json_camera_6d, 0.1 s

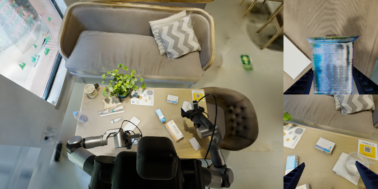R 357 95 1166, -19 -49 85, 97 -24 8, 103. L -90 376 1242, 25 33 91, 17 91 -38, 74. Camera 1355, 0 -38 -92
{"right": {"position": [0.357, 0.095, 1.166], "rotation": [-0.164, -0.840, -0.517, 0.968, -0.239, 0.081], "gripper": 0.103}, "left": {"position": [-0.090, 0.376, 1.242], "rotation": [0.952, -0.253, -0.174, 0.172, 0.909, -0.379], "gripper": 0.074}}

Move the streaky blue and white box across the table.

{"right": {"position": [0.357, 0.095, 1.166], "rotation": [-0.164, -0.840, -0.517, 0.968, -0.239, 0.081], "gripper": 0.103}, "left": {"position": [-0.059, 0.384, 1.244], "rotation": [0.966, -0.158, -0.204, 0.069, 0.921, -0.384], "gripper": 0.069}}
